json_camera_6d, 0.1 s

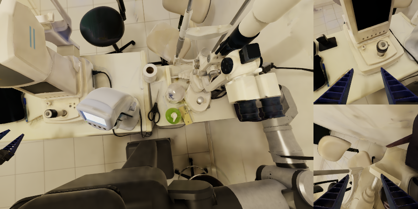R 393 -197 664, 13 -64 76, 44 72 54, 69. L -564 115 504, 22 -69 68, 96 28 -4, 59. Camera 761, -1 -10 -99
{"right": {"position": [0.393, -0.197, 0.664], "rotation": [0.888, -0.267, -0.374, 0.441, 0.720, 0.535], "gripper": 0.069}, "left": {"position": [-0.564, 0.115, 0.504], "rotation": [0.163, -0.665, -0.729, 0.961, 0.275, -0.036], "gripper": 0.059}}

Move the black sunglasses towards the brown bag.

{"right": {"position": [0.400, -0.194, 0.669], "rotation": [0.886, -0.272, -0.376, 0.442, 0.741, 0.506], "gripper": 0.068}, "left": {"position": [-0.564, 0.115, 0.504], "rotation": [0.163, -0.665, -0.729, 0.961, 0.275, -0.036], "gripper": 0.058}}
